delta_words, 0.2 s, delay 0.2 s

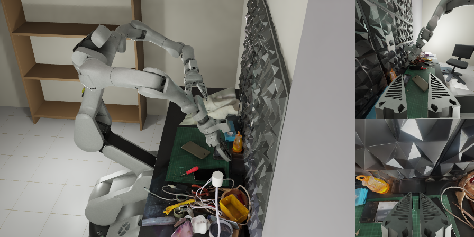R 246 1181 1392, 52 85 -9, -17 0 -99, 21. L 106 1026 1685, 14 35 -93, -99 0 -16, 85. Camera 1244, 0 56 83, 100 0 0

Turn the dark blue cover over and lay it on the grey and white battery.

R right 10 down 7 near 33 cw 1 tipright 2 open 1 L right 0 open 1
